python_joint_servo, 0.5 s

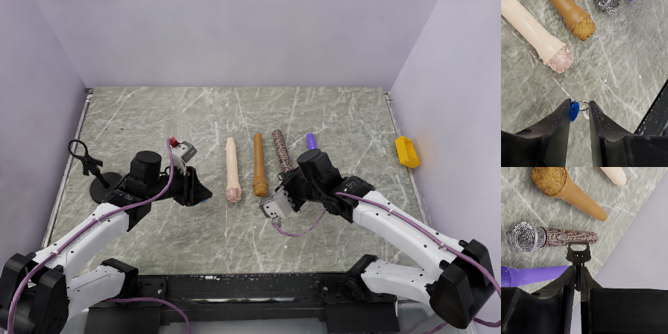R joints 39 63 45 -29 -5 -95, 263 -120 169, 47 50 -73, 51 52 69, 6. L joints -22 61 31 -2 33 -12, 234 101 144, 44 -78 -45, -63 -63 46, 19. Camera -181 9 964, 51 -3 -86, -2 -100 3
right.servo_j([0.675, 1.105, 0.783, -0.506, -0.093, -1.662])
right.gripper.move(0.006)
left.servo_j([-0.391, 1.068, 0.535, -0.043, 0.575, -0.212])
left.gripper.move(0.019)

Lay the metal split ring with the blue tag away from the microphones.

right.servo_j([0.635, 1.558, 1.099, -1.220, 0.166, -1.806])
right.gripper.move(0.000)
left.servo_j([-0.501, 1.111, 0.598, -0.511, 0.224, 0.337])
left.gripper.move(0.005)
